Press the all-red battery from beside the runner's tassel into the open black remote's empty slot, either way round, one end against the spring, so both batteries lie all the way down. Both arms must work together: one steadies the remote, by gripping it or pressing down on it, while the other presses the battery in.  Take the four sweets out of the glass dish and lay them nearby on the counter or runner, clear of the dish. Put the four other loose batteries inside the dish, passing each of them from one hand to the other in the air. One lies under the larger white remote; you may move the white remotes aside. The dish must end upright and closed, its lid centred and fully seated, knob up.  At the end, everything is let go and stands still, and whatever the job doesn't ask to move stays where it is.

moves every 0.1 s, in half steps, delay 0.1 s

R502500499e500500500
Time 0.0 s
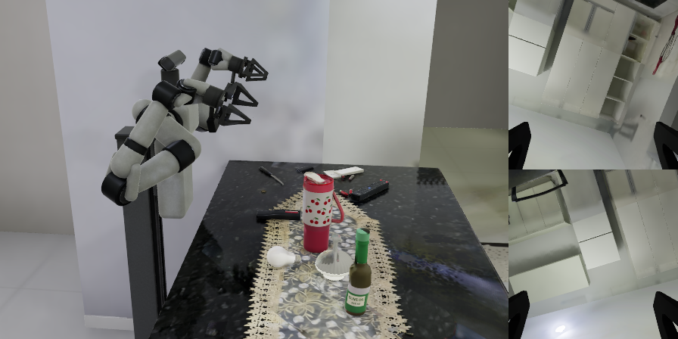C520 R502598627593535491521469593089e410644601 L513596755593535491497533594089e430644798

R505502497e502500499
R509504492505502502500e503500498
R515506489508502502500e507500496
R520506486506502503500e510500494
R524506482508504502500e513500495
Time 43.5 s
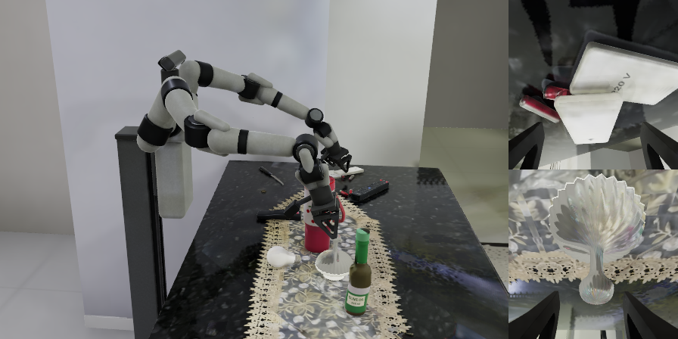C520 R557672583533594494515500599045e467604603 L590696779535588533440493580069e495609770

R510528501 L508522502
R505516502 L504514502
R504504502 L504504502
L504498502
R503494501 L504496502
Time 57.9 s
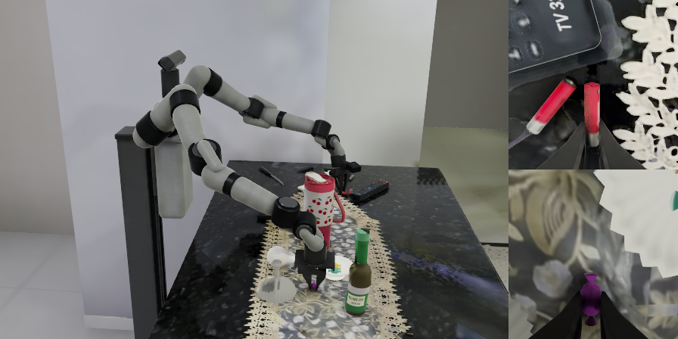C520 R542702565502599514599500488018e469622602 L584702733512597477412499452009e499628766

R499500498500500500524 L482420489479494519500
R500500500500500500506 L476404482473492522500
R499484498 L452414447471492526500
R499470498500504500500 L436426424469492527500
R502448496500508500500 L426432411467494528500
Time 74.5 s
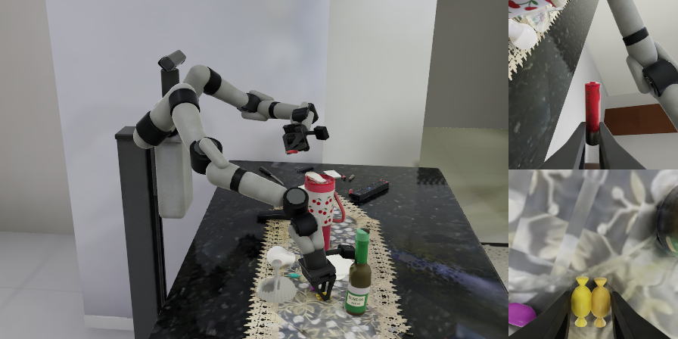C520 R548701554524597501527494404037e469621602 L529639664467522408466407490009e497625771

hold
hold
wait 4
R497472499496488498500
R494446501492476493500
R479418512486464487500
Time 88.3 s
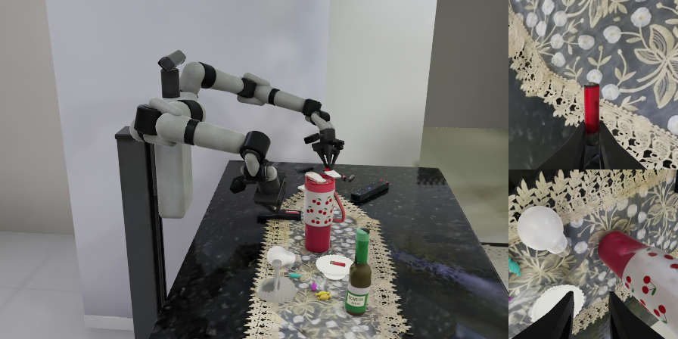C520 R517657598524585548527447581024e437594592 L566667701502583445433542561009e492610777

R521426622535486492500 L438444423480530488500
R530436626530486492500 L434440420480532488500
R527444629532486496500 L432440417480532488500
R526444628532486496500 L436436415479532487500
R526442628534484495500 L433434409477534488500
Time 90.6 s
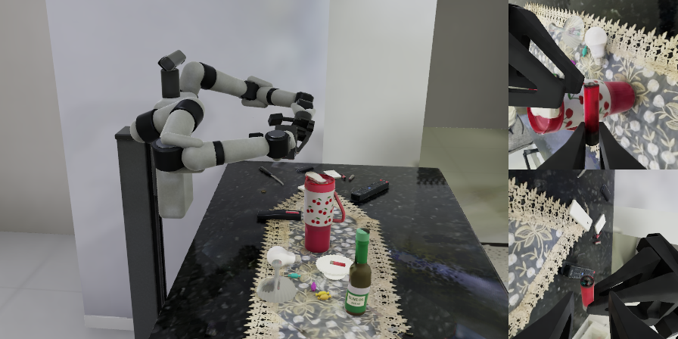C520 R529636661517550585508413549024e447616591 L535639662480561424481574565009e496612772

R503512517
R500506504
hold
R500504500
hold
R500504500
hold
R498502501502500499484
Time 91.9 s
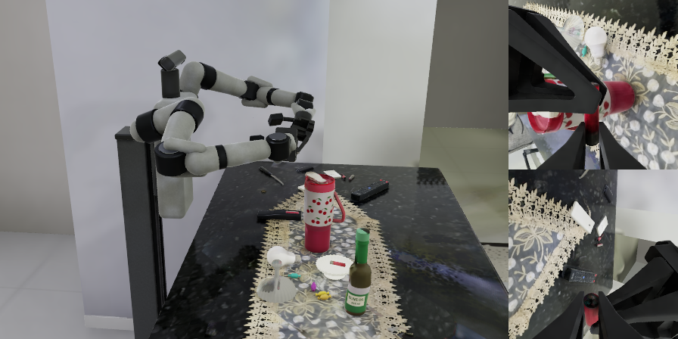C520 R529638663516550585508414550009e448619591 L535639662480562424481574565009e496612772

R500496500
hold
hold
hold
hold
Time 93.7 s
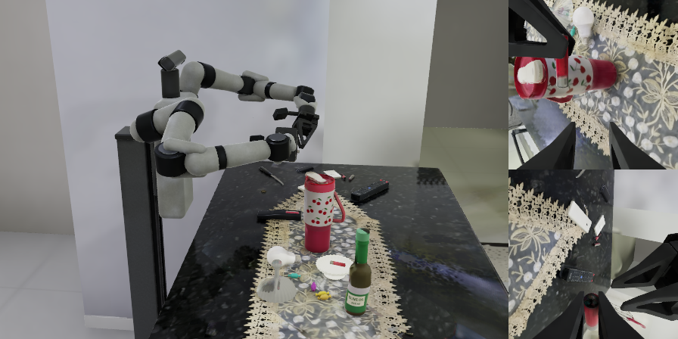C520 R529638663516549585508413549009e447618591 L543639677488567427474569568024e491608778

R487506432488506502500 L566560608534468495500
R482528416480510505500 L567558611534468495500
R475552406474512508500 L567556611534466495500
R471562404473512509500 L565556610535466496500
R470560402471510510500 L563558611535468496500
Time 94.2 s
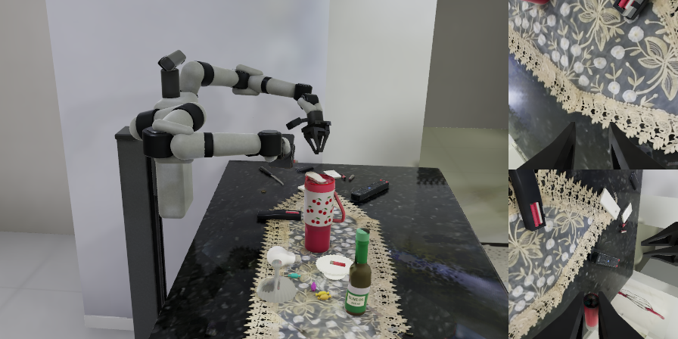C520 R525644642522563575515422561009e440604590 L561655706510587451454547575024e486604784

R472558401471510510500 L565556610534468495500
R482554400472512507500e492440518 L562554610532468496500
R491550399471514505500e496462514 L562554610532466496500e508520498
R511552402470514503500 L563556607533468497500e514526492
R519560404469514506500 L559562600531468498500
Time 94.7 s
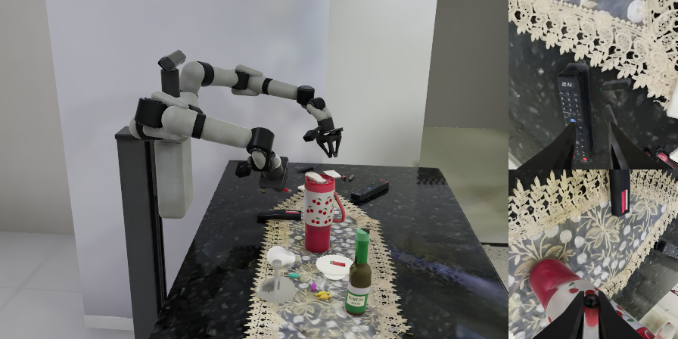C520 R521656620523579556524439576009e438591593 L576667732524595480436531571024e486605784

R538564412470514508500 L560560597530468497500
R548564422473514509500 L560556595530470497500
R550576435479514512500 L557556592529470498500
R550596435475514517500e598484534 L554554587529470498500
R565586440473512513500 L550546575524474498500
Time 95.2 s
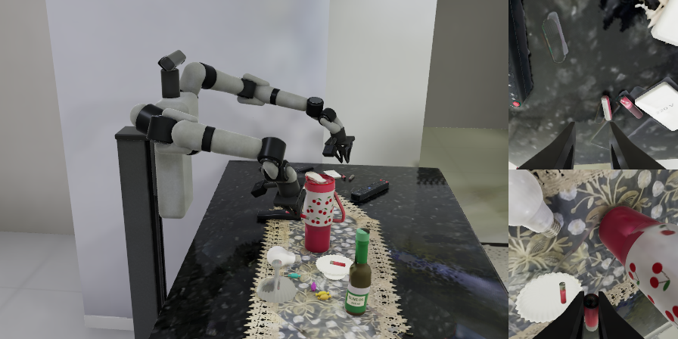C520 R534668598526592530536461585009e447601593 L591681759528595514419515556024e493612777

R569566443474510510500 L545544564522478499500
R567554448474508508500 L534538548518484499500
R561548458479506507500 L524536530512490500500
R544540473485506506500 L513532511
R528534484490504506500 L507528501
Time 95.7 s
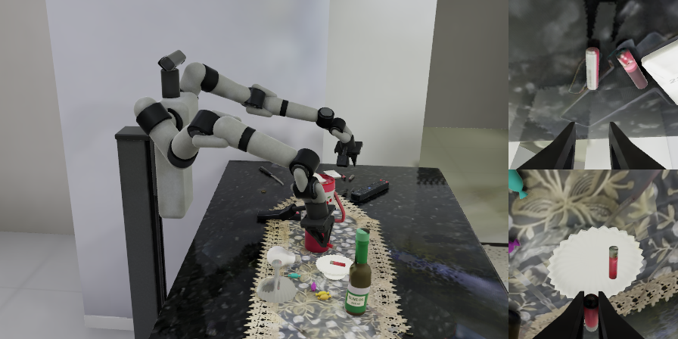C520 R551680583523597507546483587009e471603604 L601690776525590535410508543024e501619764

R510520497 L502516496
R503508501 L502506495
R497504506 L503500494
R498502505 L502500496
L502500496
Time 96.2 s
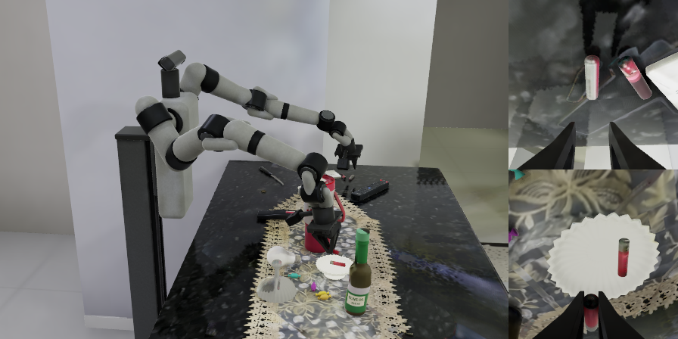C520 R554683581521598503548487587009e477607608 L601693776525590535410508543024e502620762

R499504503 L502500496
hold
hold
hold
hold
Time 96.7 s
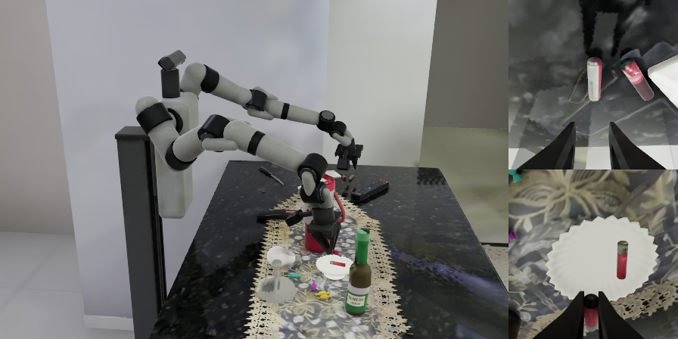C520 R554684582521598504548486587009e477608608 L601693775525590534410508544024e502621761

hold
R497520499 L501516502
R496542500 L502532503500498500500
R496554500 L498540501
R499550498 L498540497
R503536498 L502532496
R505530497 L501528497
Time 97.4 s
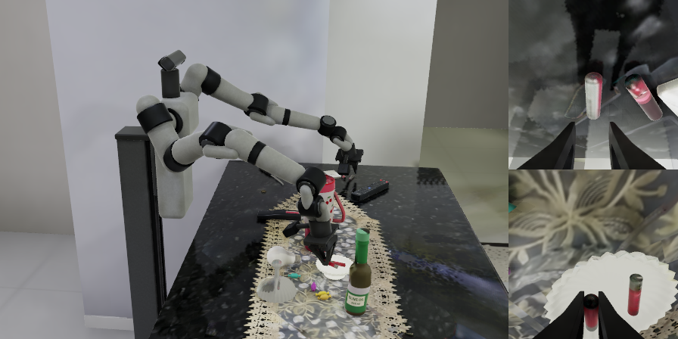C520 R552695582519598506548486586009e477613608 L603699777526590535410509543024e503625758

R506516499 L497522495
R506504499 L498512492
R505498497 L502500495
R505496497
R506496499
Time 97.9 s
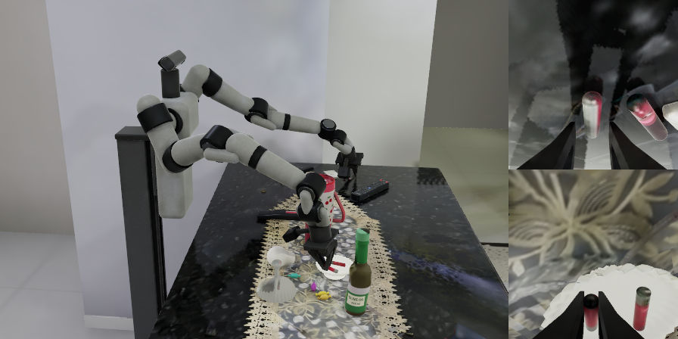C520 R552697582520598505548486586009e478615608 L602702777525590535410509543024e504628757

R505498497
R502500496
hold
hold
hold
R502500499499500498510 L498500501500498500484
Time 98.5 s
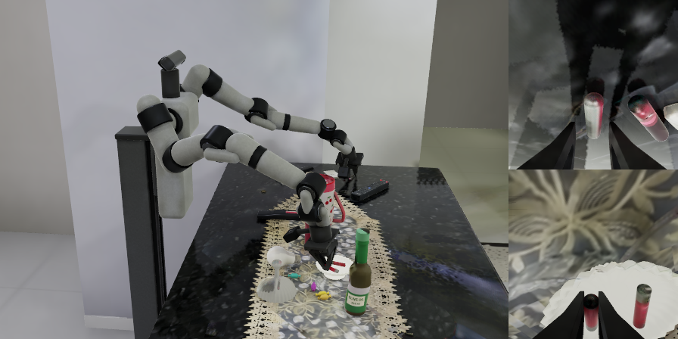C520 R552697582520598505548486587009e478615608 L603702777525590535410509543024e504628757

R500500500501500497510 L498500501500498500484
R498502501500500500507 L499498503500500500495
R498500497 L502498503
hold
hold
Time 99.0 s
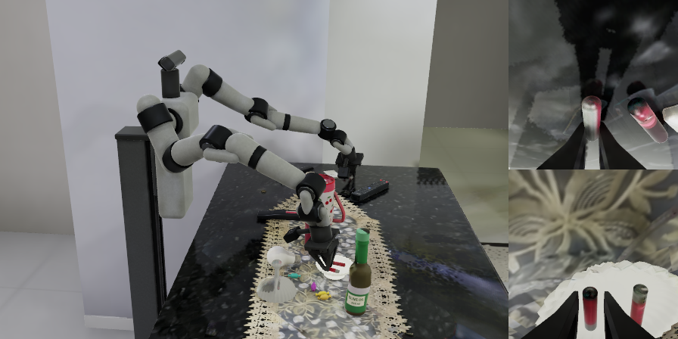C520 R553697583521598505547485587018e477614608 L602702777525591534410509543009e504628757

hold
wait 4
R499478498505500497508 L498474492494506497500
R497480499506500499508 L496472493494506497500
R498466497510498497505 L498444504489504493500
R486444512519496494500 L484422484478510485500
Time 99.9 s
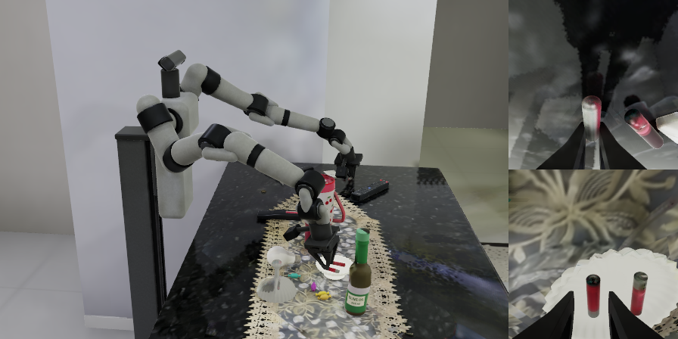C520 R553693582523597508547482586024e474612605 L600700772526593527413510548009e500621762

R476426518525496491500 L475400459470518480500
R458418531529498486500 L460404438468520479500
R441426547531498485500 L449422426466518480500
R433432552532498487500e383472444 L440440410465522483500
R435430548531498485500e384500453 L440446405467522482500
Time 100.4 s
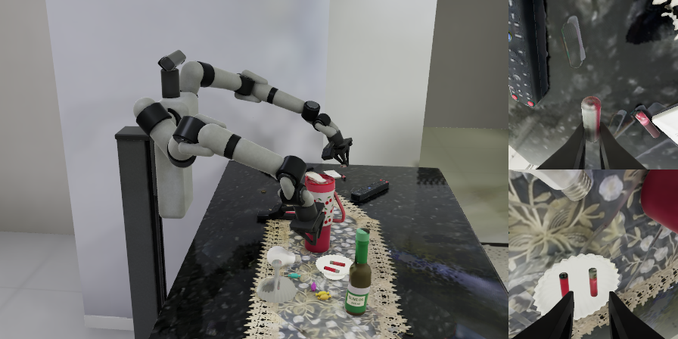C520 R543678590530591529542460581024e459606596 L590682752541591495426537556009e489607780

R438428553529498486500 L440444405467520482500
R446422563532496484500 L443438403464520481500
R459420578537496479500 L445438403464522481500
R456426585538496478500e427646509 L441444400465524483500
R452454587539496487500 L438448395463524484500
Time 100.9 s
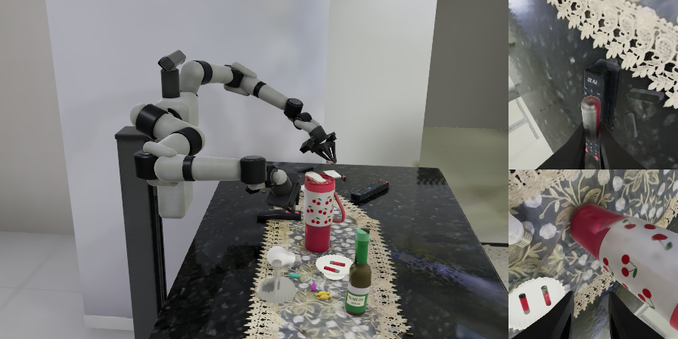C520 R529658605541576550533437570024e434624589 L574669725549576458446565554009e479601788

R462472588534496495500 L436446391463524484500
R480460590532496491500 L436448391464526486500
R490452588531496489500 L434452392464526486500
R495448593531496489500 L436452391463526484500e510530501
R496444594532498487500 L432452384463526484500e519540496
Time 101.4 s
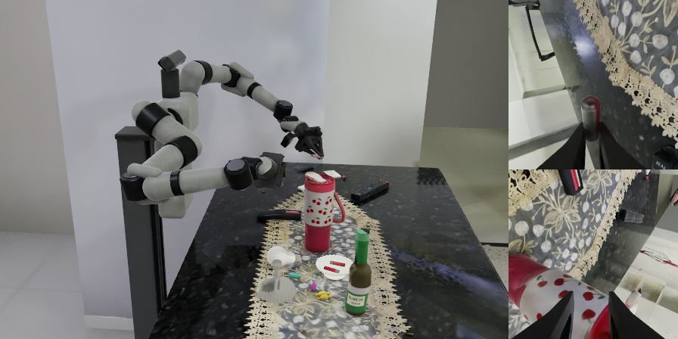C520 R523647628543557570525418551024e424639592 L558655697545550426468586539009e478602789

R496446594532498487500 L434450383463526487500
R497446592532498487500 L436448387464526486500
R506460584526498490500 L451454408471520484500
R514478577518498492500 L457462423475518489500
R517492555509498495500 L465466435479514491500
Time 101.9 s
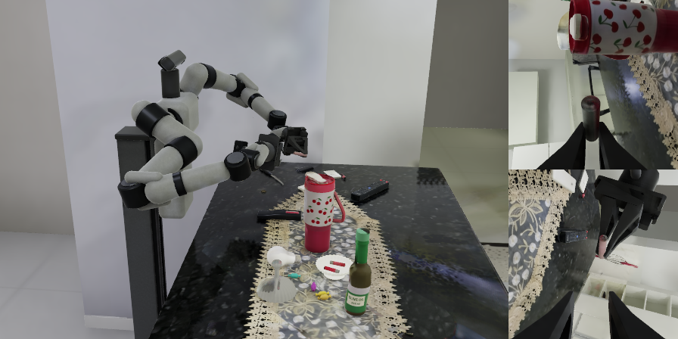C520 R523636652546533582516406529024e423644594 L542644671531522408485597518009e483612786

R513500536 L468466435479514491500
R511502515 L482476460485508494500e514540485
R502500508 L496488484494502497500e503528498
hold
L504506502
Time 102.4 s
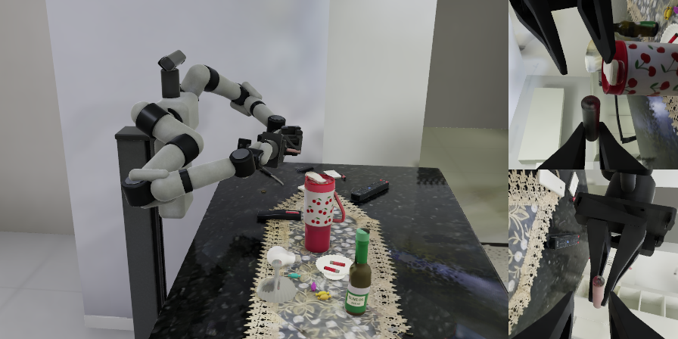C520 R525636658546531583514405527024e425642593 L537638661525508403491599506009e487619782

L501504502
L503502501
hold
hold
hold
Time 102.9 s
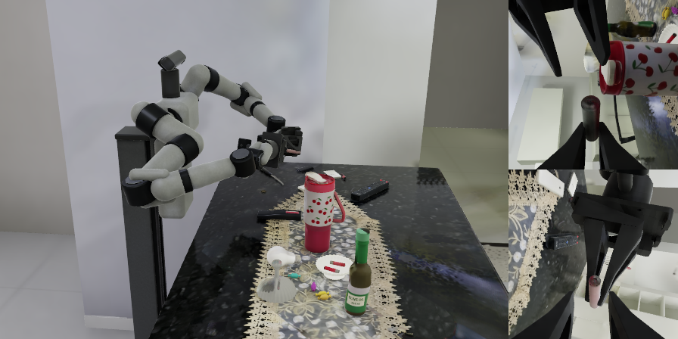C520 R525636658546531584514405527024e426641593 L537639661525509403491599507009e487619782

R511502512
R523504524499500498500
R520504528
R515504526
R506504515
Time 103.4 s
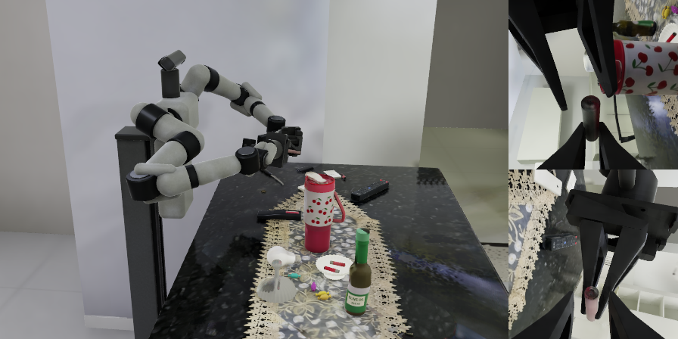C520 R529637663546530584514405527024e429637591 L537639661525509404491599507009e487619782

R500500504
hold
hold
R501498497500500500484
R501498497500500500484
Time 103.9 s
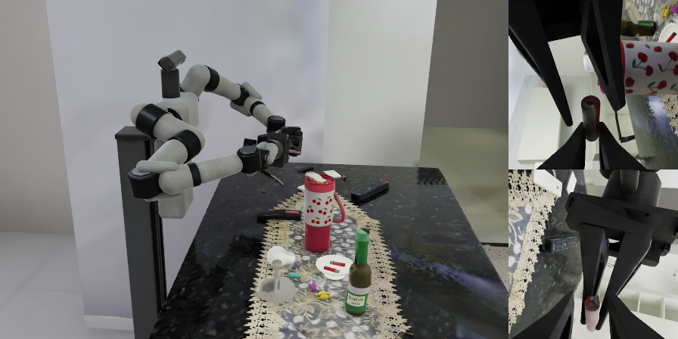C520 R529638664546530584514405527021e430635591 L537639661525509404491599507009e487619782

R500500500500500500492
hold
hold
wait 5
L500500500500500500518
L500500500500500500518
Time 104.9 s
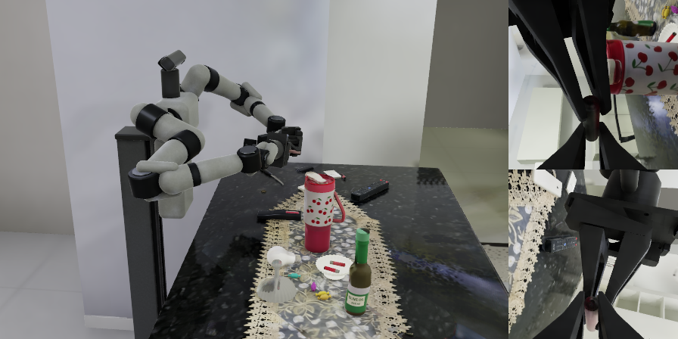C520 R529638664546530584514405527009e430635591 L537639661525509404491599507013e487619782

L500500500500500500511
hold
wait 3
L493500529
L489498557501498502500
L512516590511482515500
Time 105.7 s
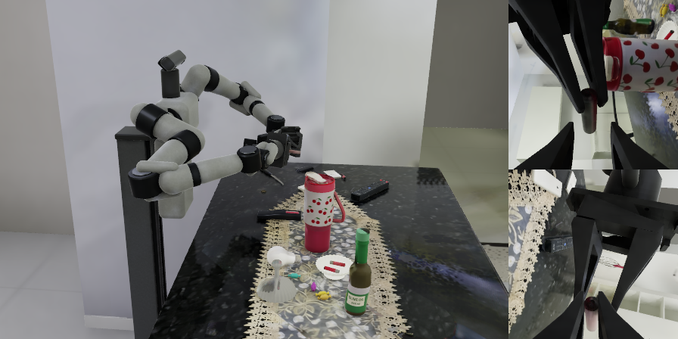C520 R529638664546530584514405527009e430636591 L537639664526510404491599508026e485617784

L536534604519468526500
R491496475 L556552611528458533500e448456538
R481494454497500502500 L562556610530456536500e456460527
R480518420486504508500 L563552607528456537500
R480544399476504514500 L561556608530454536500
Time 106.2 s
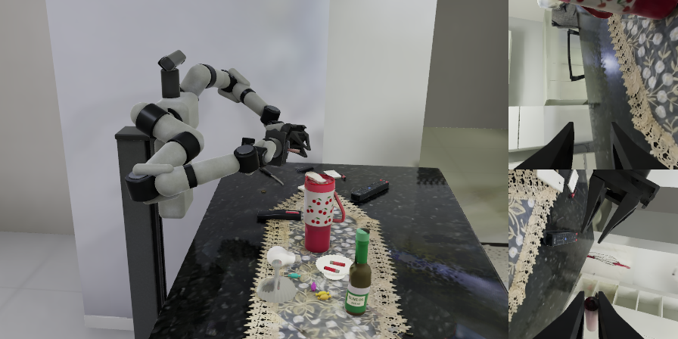C520 R527636657546534582513406531009e428638592 L548650690547537420462590519026e474607793

R483550385471506514500 L561554608530454536500
R482552386469504515500 L561556608528456537500
R480552387468504516500 L560554606530456536500
R482552386467504514500 L563550602529456534500
R483552388467504514500 L560544590526458534500
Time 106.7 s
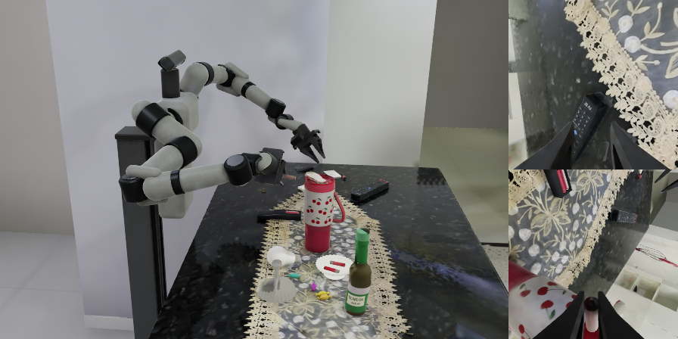C520 R523648628544560567525420554009e424639592 L564666720555573459426565518026e473602793

R484554387468504516500 L560548590527458535500
R504558394463504516500 L560550590527456535500
R523564398459504516500 L562548585526458534500
R552564418459502516500 L562546582526460534500
R578552435461502513500 L561546580526458534500
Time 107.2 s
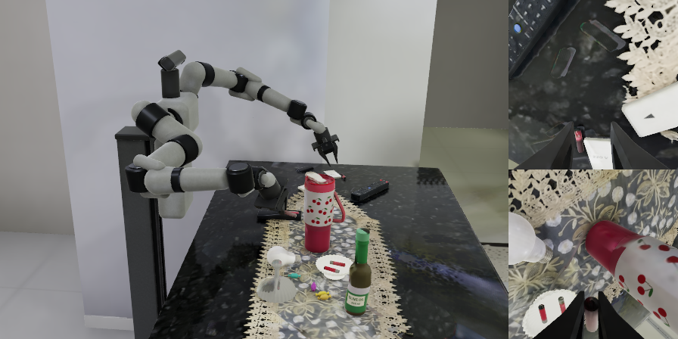C520 R525668599534585540540448576009e433626591 L580681752532595505405532493026e487607781

R587538455462504510500 L555540565522464531500
R564514471471500505500e583402524 L529522516509484516500
R569540479472500511500e606452541 L528522509508488514500
R570582477475504517500 L529528527512484516500
R573590479472502520500 L526534534513482518500
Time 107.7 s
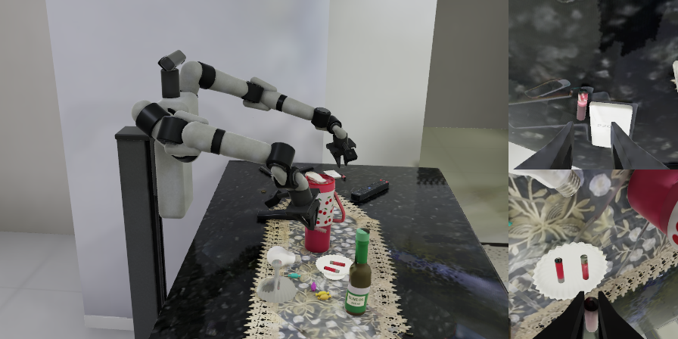C520 R545677589528595515546473585009e456603596 L591687769510596527406518472026e500613764

R562554492479500512500 L515534506504494511500
R550536499483498507500 L499540478498504505500
R523522503493500504500 L496530477497508502500e499516503
R505514504 L501510490
R497508502
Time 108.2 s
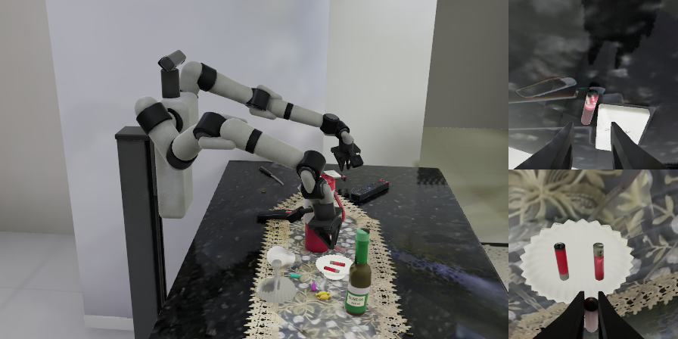C520 R556683588523597503547486587009e474605606 L592693770504596528406513470026e504617752

R497504499
R497506499 L503502498
R497504499 L503500498
R497504499
hold
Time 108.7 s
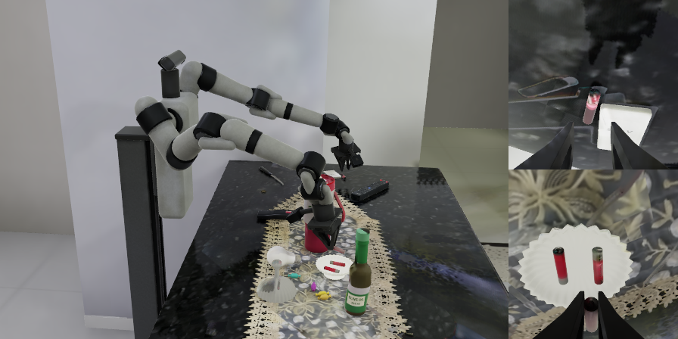C520 R555684588523597503547486587009e474606606 L592692770505596529406514470026e504617752

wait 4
R499522498 L501516502
R500542496 L502534503
R500552496 L499542503
R498550497 L495542491
R504536500 L499534489
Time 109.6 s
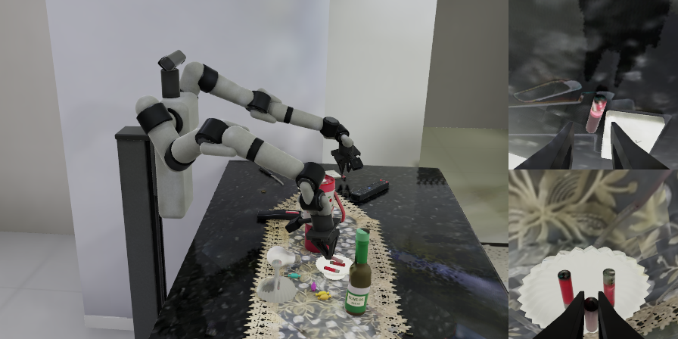C520 R554692587522598504548486587009e475609606 L593697772506596529406515470026e505620751

R505528502e516510512 L502526495
R505514502e512500509 L498520497
R503504501 L495514491
R504498502 L499504489
R504498502 L501500490
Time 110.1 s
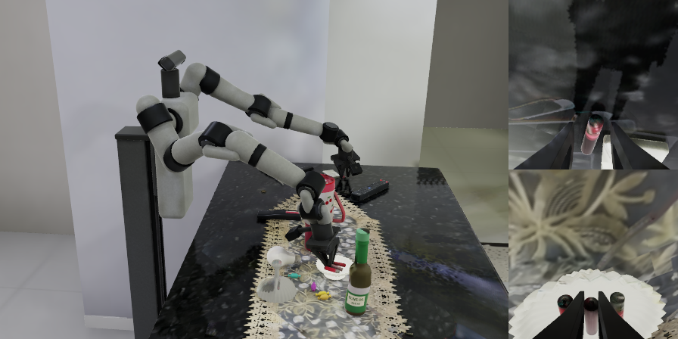C520 R555697587522597503548486587009e477612607 L593702773506595529406515470026e505624750

L500500491
L501500490
L501502493
L500500496
L496504498
